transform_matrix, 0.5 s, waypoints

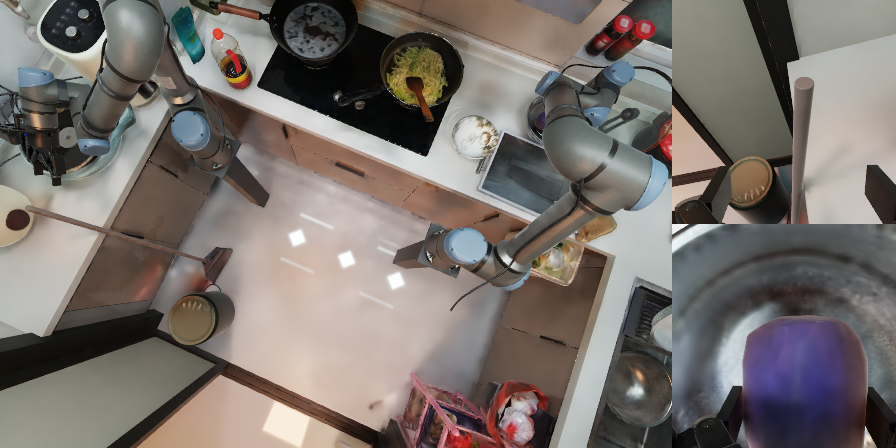R 638 -695 851, 1 0 -100, 97 26 1, 76. L -335 788 1072, -84 -7 -54, 6 97 -23, 87. Camera -243 -147 2030, 14 6 -99, 40 -92 0
right matrix: -0.256 0.967 0.008 0.638 0.967 0.256 0.000 -0.695 -0.002 0.007 -1.000 0.851; gripper: 0.076
left matrix: -0.538 0.063 -0.841 -0.335 0.229 0.971 -0.073 0.788 0.811 -0.232 -0.537 1.072; gripper: 0.087

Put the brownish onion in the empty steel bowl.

right matrix: -0.256 0.967 0.006 0.638 0.967 0.256 -0.001 -0.695 -0.002 0.006 -1.000 0.850; gripper: 0.088
left matrix: -0.538 0.063 -0.840 -0.335 0.228 0.971 -0.072 0.788 0.812 -0.230 -0.537 1.072; gripper: 0.088
